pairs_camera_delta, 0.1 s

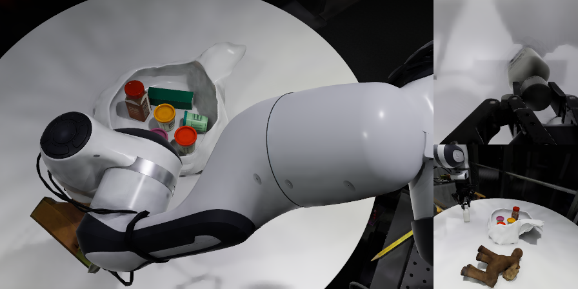R -178 148 867, 3 47 88, -77 -55 32, 32. Camera 929, 0 -50 -87

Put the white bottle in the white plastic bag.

position x=-1 y=+5 z=-2 rotation rx=-1.9 ry=-1.5 rz=+0.9 grip=-32
